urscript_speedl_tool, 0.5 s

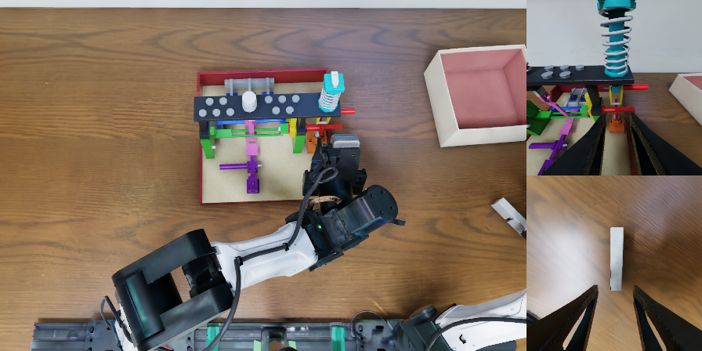R 540 852 182, -17 96 20, 78 1 63, 46. L 120 730 310, -4 24 97, 100 1 4, 31. Camera 900, 0 95 32, 100 0 0

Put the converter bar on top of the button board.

speedl(in_tool([0.000, 0.000, 0.028, -0.02, -0.01, 0.01]), a=5) # right
rq_move(128) # right
speedl(in_tool([0.000, 0.000, 0.000, 0.00, 0.00, 0.00]), a=5) # left
rq_move(168) # left
